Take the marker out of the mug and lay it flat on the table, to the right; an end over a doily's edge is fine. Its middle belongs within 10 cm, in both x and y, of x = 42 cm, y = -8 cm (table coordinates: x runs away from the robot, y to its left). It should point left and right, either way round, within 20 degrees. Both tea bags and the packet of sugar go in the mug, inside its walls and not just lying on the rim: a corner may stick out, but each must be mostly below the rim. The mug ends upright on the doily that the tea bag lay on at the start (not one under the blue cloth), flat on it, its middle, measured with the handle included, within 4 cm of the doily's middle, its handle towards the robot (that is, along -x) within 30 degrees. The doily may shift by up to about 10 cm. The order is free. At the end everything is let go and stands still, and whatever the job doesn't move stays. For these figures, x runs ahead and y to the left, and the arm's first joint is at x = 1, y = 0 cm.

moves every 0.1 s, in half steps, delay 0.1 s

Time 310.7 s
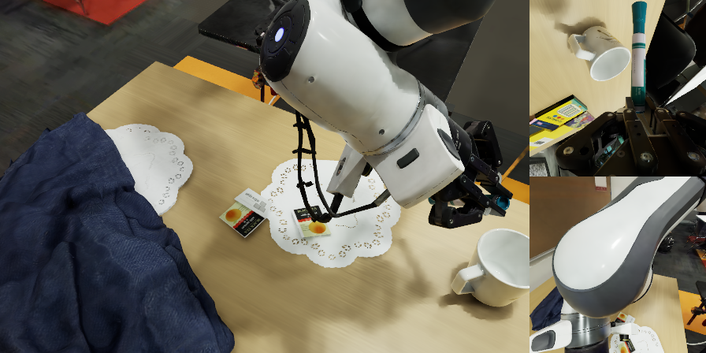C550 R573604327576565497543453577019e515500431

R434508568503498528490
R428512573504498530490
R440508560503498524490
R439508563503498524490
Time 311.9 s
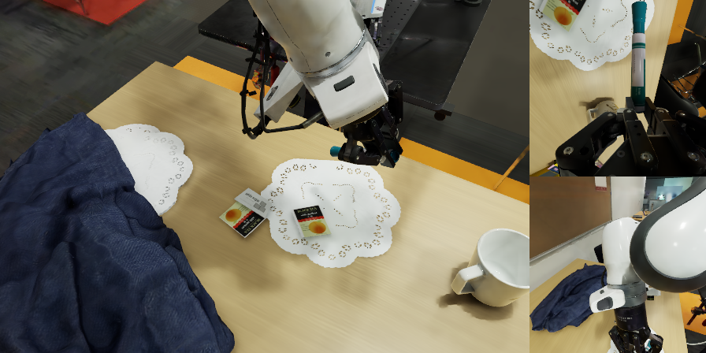C550 R547612353550586504553465577019e521482445

R440522556501494524490
R434528562501494526490
R446522549500496522490
R449524551500498522490
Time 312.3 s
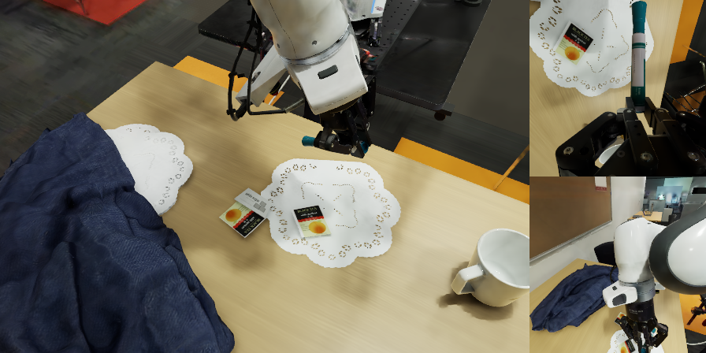C550 R538616362540591506554471579019e523479448

R447526551499496525490
R440532556499496529490
R452524546501498524490
R452524546501500524490
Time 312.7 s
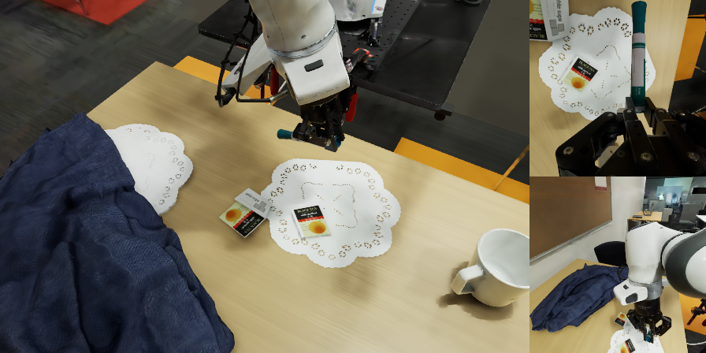C550 R530621370530595507555477580019e524477450

R448526549501500526490
R443530554501500528490
R453524544502500522490
R453524544502500522490
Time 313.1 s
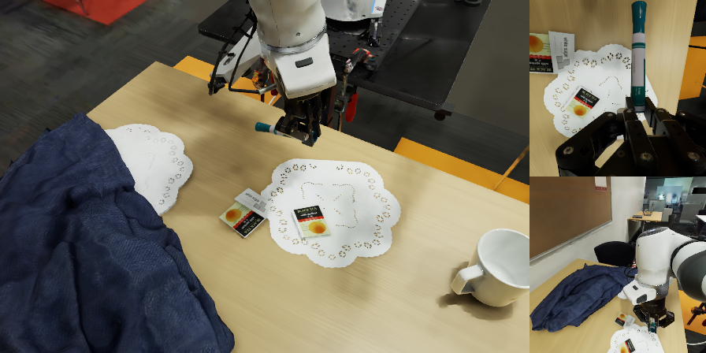C550 R522627379519598509555482582019e525476451

R449526544501500524490
R442530550499500529490
R457524541500502522490
R457526543500502522490
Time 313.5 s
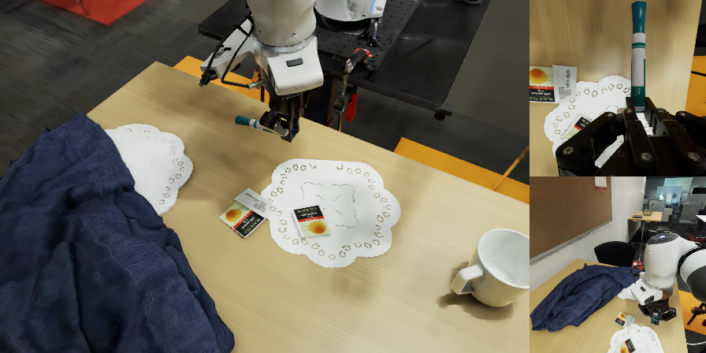C550 R513632387507599510555487583019e526476451

R451526544501502524490
R444532549499500527490
R457526539500502522490
R459534539500502520490
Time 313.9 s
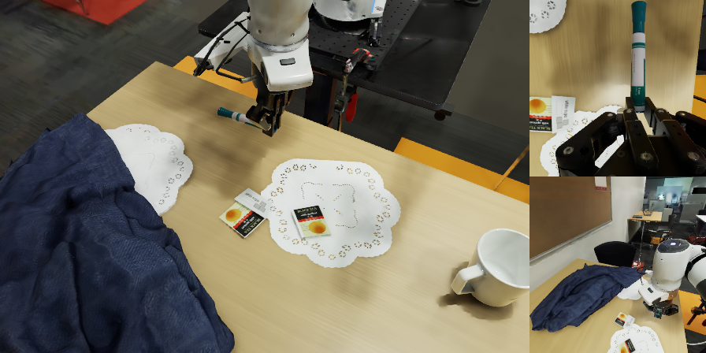C550 R505636395495599512554493584019e527477450

R459540532500502520490
R461546530499502518490
R468544524499502515490
R482546512498502511490
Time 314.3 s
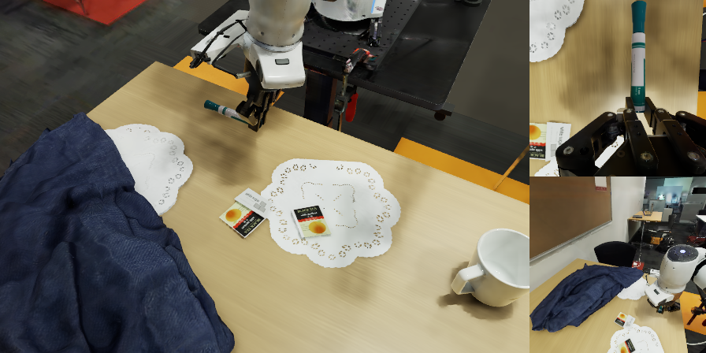C550 R498641402485598512554497584019e528478447

R490546500497502507490
R497544493
R496542489
R493538485
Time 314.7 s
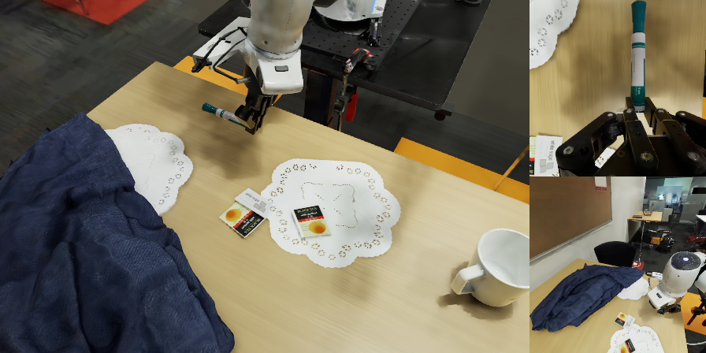C550 R497646405483598512553499585019e528481443

R491532483
R491530483
R493530483
R493530483
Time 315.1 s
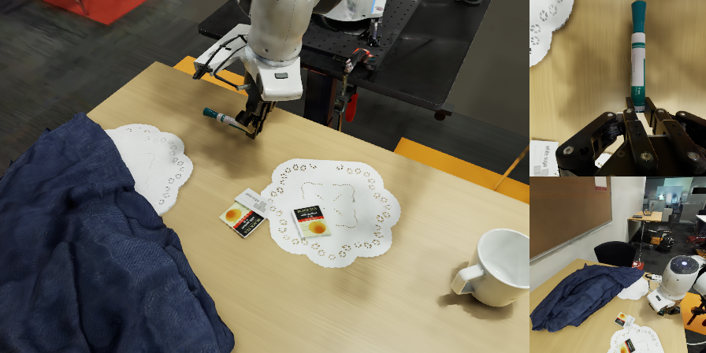C550 R497649405483598512553499585019e527484440

R493526483
R493522483
R493516483
R493512483
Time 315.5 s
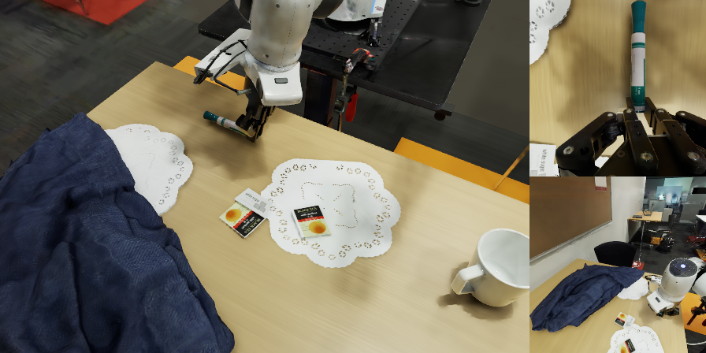C550 R497651405483598512553499585019e527485438

R493512485
R493512485
R495512487
R496510491
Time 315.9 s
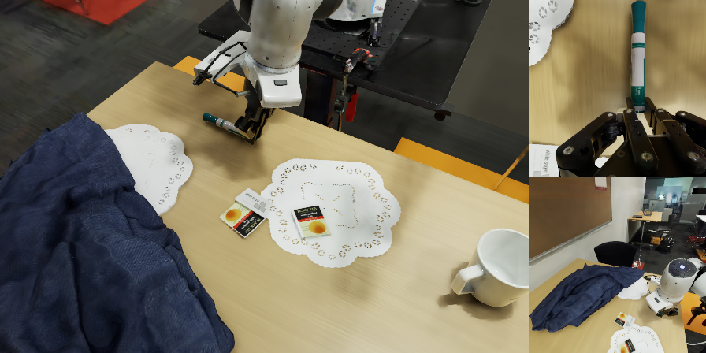C550 R497651404482598511554500584019e527486437

R497506494
hold
hold
hold
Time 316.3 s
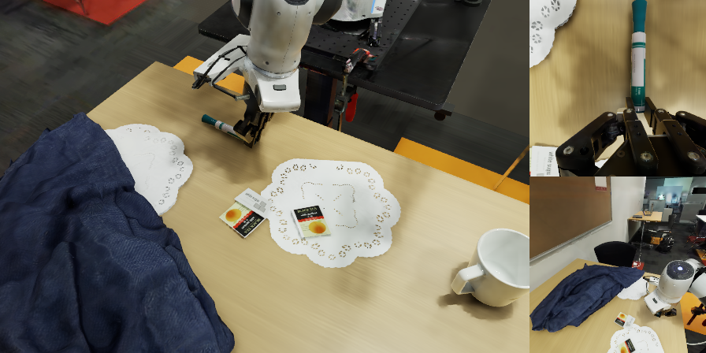C550 R496652403482598511554500584019e527487436

hold
hold
R502498502500500500517
R502498502500500500517
R502498502500500500517
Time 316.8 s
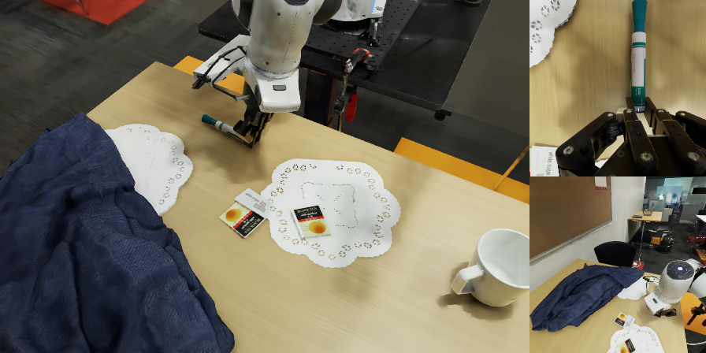C550 R496653403482598511554501584022e527487436

R500498502500500500509
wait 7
R504468499
R504436497
R517432472500512498500
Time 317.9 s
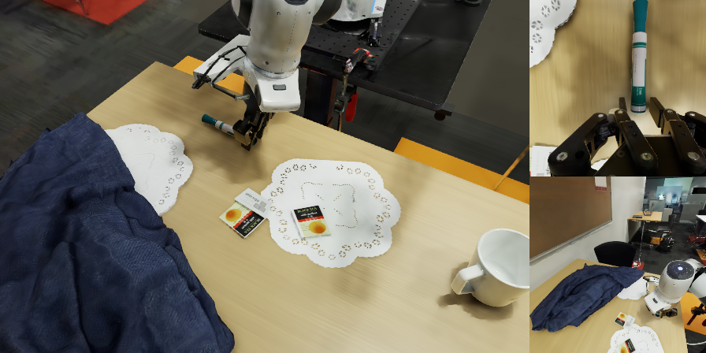C550 R496652402482598511554501584036e528487437

R529436450497522494500
R529454452499522494500
R534474445498526492528
R535490436498530492528
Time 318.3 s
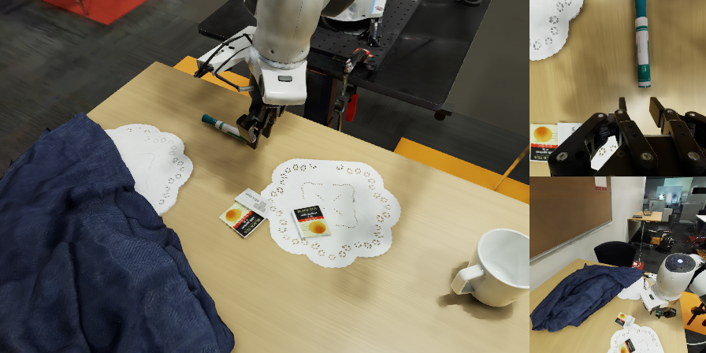C550 R500644395484598509562503579037e529482441

R529498439498530492525
R531504431497532493515
R534510424496536491506
R531512431498532490500
